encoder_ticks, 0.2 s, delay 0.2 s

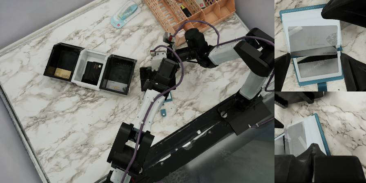R joints 15 103 33 37 -47 4, 319 -97 33, 39 84 -36, 70 -53 -48, 0. L joints -56 108 72 -22 -12 -26, 265 -43 48, 46 -30 -84, -47 -88 6, 87. Camera 49 195 1062, 22 -14 -97, -53 -85 0
2213,3225,2421,2475,1517,2098,0,1411,3279,2866,1795,1909,1753,87

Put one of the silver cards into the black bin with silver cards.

2213,3228,2419,2458,1511,2097,0,1414,3282,2845,1804,1911,1749,87
